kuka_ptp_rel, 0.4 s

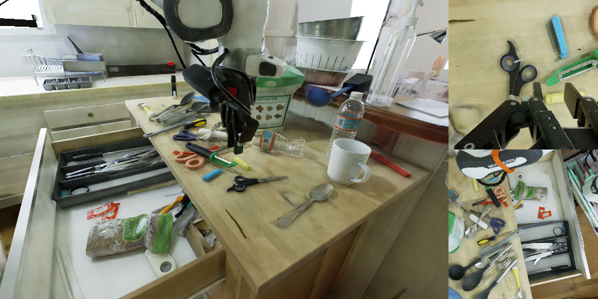R joints -6 23 -30 -102 15 123 -21, 552 -338 90, 4 2 -100, 36 93 3, 32. Camera 186 -630 330, 66 59 -47, 68 -73 4

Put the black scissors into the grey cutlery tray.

PTP_REL {A1 -2.11, A2 4.54, A3 -0.12, A4 6.58, A5 1.70, A6 -2.31, A7 2.94}
GRIP(31.9)
